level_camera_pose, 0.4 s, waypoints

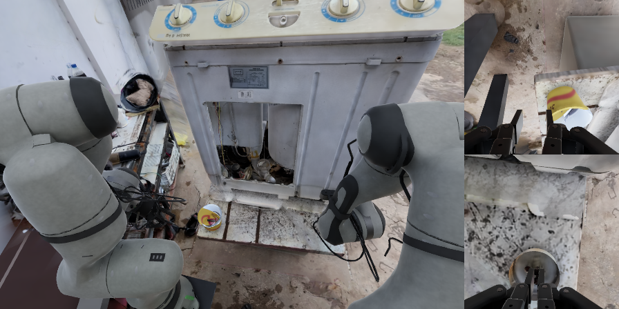R 311 933 406, 1 100 7, 99 0 -15, 9. L -357 812 431, 51 86 -1, 21 -11 97, 32. Camera 967, -9 72 69, 99 12 0
R578733352501600507599500485009 L411703358551586499521489597032

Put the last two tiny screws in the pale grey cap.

R578736352501600507599500485002
